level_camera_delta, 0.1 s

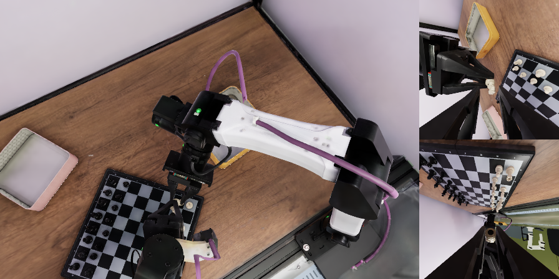R -60 597 84, -34 71 -62, 94 18 -30, 17. L -67 579 52, 11 65 76, 1 76 -65, 29. Camera 750, 1 94 34, 100 -2 0

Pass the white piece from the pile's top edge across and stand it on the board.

R500500500500500500494 L500505502500501499501
